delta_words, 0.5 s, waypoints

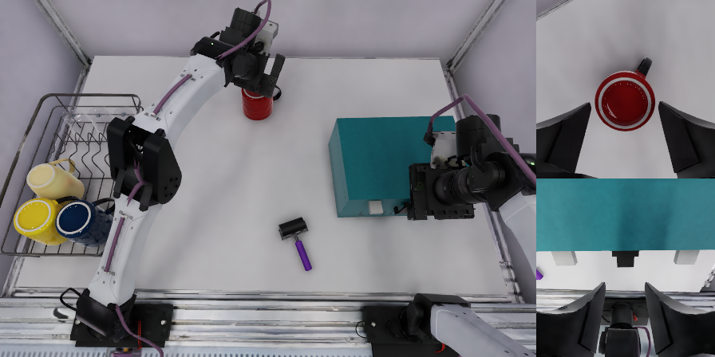R 310 584 201, -1 96 29, 100 0 2, 50. L -32 626 568, 29 75 59, 90 0 -45, 86. Camera 728, 0 90 43, 100 0 0

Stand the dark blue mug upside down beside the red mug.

R right 0 tipaway 0 open 1 L left 123 up 80 near 45 tipnear 4 ccw 35 tipright 8 open 1
